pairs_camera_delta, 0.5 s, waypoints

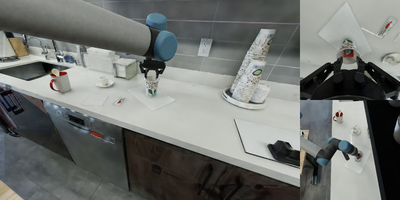R 8 -137 686, -6 53 85, -100 -4 -5, 47. Camera 385, 3 -85 -53

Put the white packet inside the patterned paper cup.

position x=-34 y=-27 z=-22 rotation rx=-11.6 ry=+0.3 rz=+5.6 grip=-1
